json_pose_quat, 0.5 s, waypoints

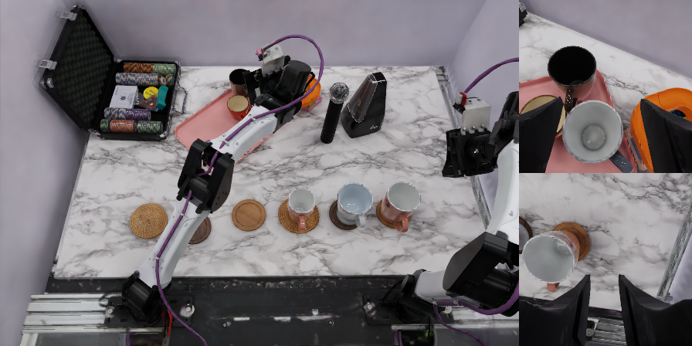R 267 -395 199, 48 10 -87, 18 -98 -1, 30. L 605 32 130, 89 39 -24, 42 -91 7, 83. Camera -165 47 947, 49 -1 -87, -1 -100 0
{"right": {"position": [0.267, -0.395, 0.199], "rotation": [0.030, -0.964, -0.086, -0.250], "gripper": 0.030}, "left": {"position": [0.605, 0.032, 0.130], "rotation": [0.106, -0.763, -0.188, -0.609], "gripper": 0.083}}

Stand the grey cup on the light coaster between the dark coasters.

{"right": {"position": [0.267, -0.396, 0.199], "rotation": [0.029, -0.964, -0.086, -0.249]}, "left": {"position": [0.608, 0.042, 0.131], "rotation": [0.117, -0.761, -0.191, -0.608], "gripper": 0.084}}
